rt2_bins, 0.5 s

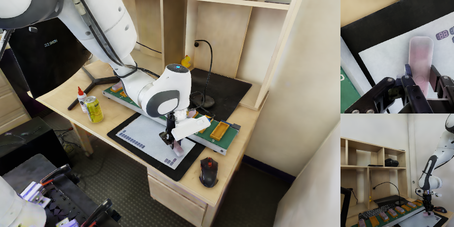R 519 -178 32, 0 1 -100, -91 42 0, 30. Camera 86 -468 632, 62 45 -64, 58 -81 -1

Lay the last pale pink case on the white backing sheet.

0 128 128 126 128 128 128 255
